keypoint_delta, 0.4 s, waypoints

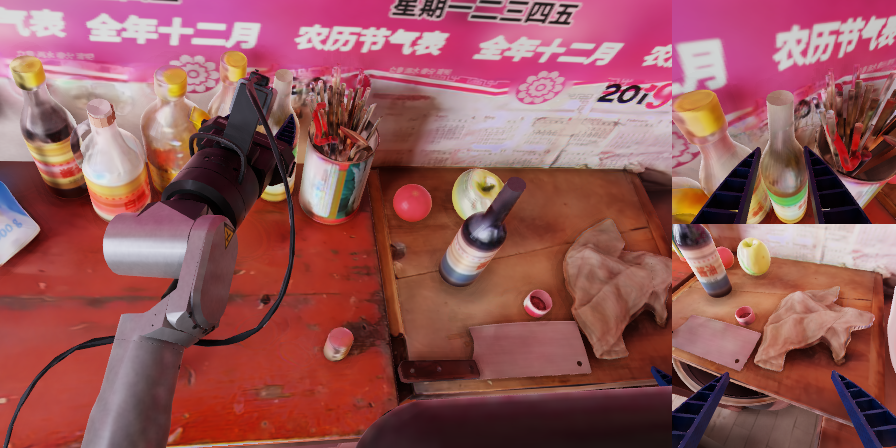R 598 731 298, -40 57 72, 89 4 46, 102. L 12 631 567, 33 26 91, 94 0 -34, 42. Camera 825, 13 83 54, 99 -16 0

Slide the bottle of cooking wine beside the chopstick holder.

L509502522496499501504499498
